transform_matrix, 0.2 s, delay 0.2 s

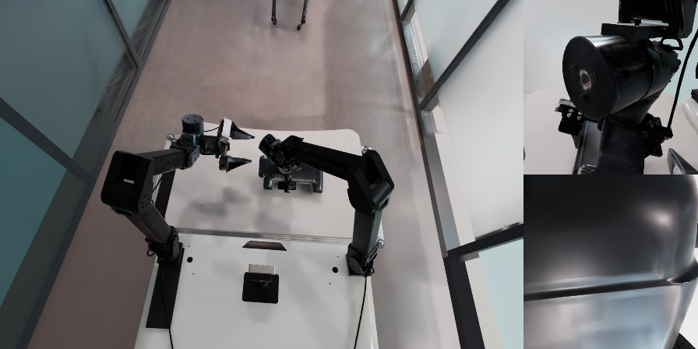R 303 -78 49, 30 -16 -94, 95 -1 31, 79. L 300 64 190, -1 -100 -6, -100 1 2, 87. Camera -174 5 920, 47 2 -88, 6 -100 1
right matrix: 0.062 0.952 0.300 0.303 0.986 -0.013 -0.164 -0.078 -0.152 0.306 -0.940 0.049; gripper: 0.079
left matrix: 0.023 -1.000 -0.011 0.300 -0.065 0.009 -0.998 0.064 0.998 0.023 -0.064 0.190; gripper: 0.087

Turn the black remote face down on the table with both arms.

right matrix: 0.062 0.954 0.294 0.301 0.981 -0.004 -0.194 -0.084 -0.183 0.300 -0.936 0.039; gripper: 0.044
left matrix: 0.023 -1.000 -0.010 0.300 -0.065 0.009 -0.998 0.064 0.998 0.024 -0.065 0.190; gripper: 0.088
